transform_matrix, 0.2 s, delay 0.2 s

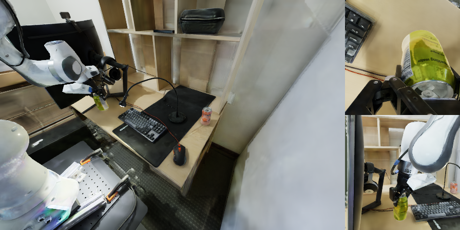R 396 348 152, 23 14 -96, -52 86 0, 63. Camera 159 -420 554, 62 44 -65, 58 -81 0
matrix: -0.824 -0.518 0.230 0.396 -0.500 0.855 0.137 0.348 -0.267 -0.002 -0.964 0.152; gripper: 0.063

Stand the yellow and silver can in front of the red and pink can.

matrix: -0.822 -0.519 0.233 0.399 -0.500 0.855 0.140 0.350 -0.272 -0.001 -0.962 0.152
